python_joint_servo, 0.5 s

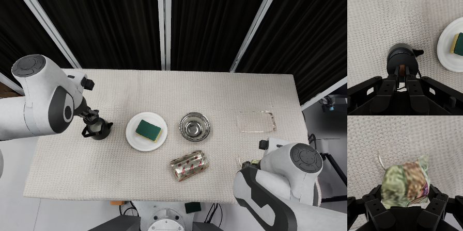R joints -51 -10 46 -166 5 160 -47, 342 -317 80, 1 -10 -100, -15 -98 9, 75. L joints 4 1 6 -141 -2 142 -25, 474 332 152, 2 -2 -100, -15 -99 1, 8. Camera 238 19 849, 36 0 -93, 9 -100 3
right.servo_j([-0.896, -0.173, 0.809, -2.905, 0.095, 2.800, -0.823])
right.gripper.move(0.075)
left.servo_j([0.077, 0.014, 0.103, -2.460, -0.035, 2.485, -0.433])
left.gripper.move(0.008)

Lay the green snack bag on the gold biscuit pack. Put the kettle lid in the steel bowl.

right.servo_j([-0.891, -0.215, 0.809, -2.917, 0.138, 2.757, -0.862])
left.servo_j([0.075, -0.023, 0.111, -2.480, 0.006, 2.452, -0.458])
left.gripper.move(0.000)
